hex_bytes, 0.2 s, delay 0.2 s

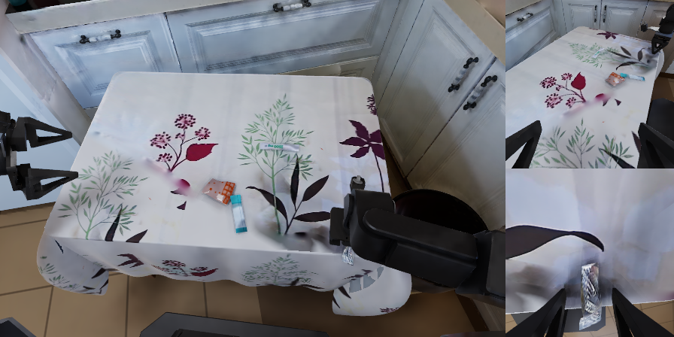R 180 663 222, 1 100 -1, 99 -1 -17, 48. L -374 482 339, 83 42 36, 40 0 -92, 99. Base. Camera 677, -3 85 53, 100 4 0

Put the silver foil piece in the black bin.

8048018068027FE806FFF800800800800800800019800800800
